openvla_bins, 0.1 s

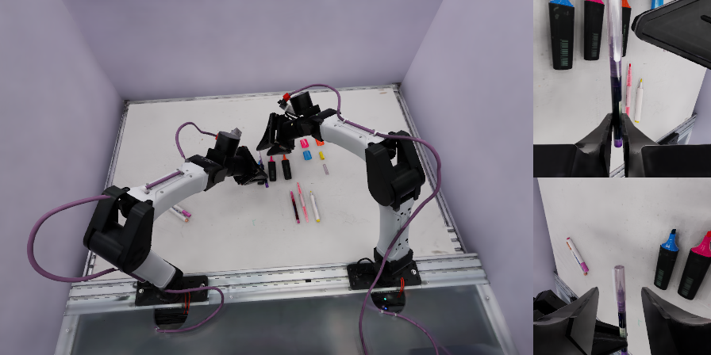R -4 -93 925, -73 14 67, 68 25 69, 45. L -14 -7 892, 55 -5 83, 72 -47 -51, 9. Camera 889, -2 -48 -87

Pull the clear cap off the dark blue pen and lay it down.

124 130 131 128 128 128 132 128 128 127 128 128 128 0
